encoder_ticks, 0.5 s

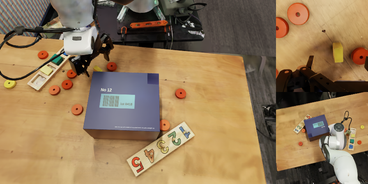R joints -18 7 0 -133 2 140 -66, 494 -165 43, 0 1 -100, -71 70 1, 83. Camera 847 -32 556, -45 1 -89, 2 100 1
1841,2131,2043,539,2069,3645,1294,83

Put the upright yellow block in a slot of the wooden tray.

1844,2137,2043,532,2061,3657,1284,83
